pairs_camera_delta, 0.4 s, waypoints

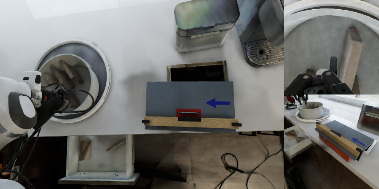R -345 32 779, 20 13 97, -73 68 6, 53. Camera 881, -16 -18 -97

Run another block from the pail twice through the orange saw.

position x=-6 y=-5 z=+4 rotation rx=-3.8 ry=+1.1 rz=+8.5 grip=-1
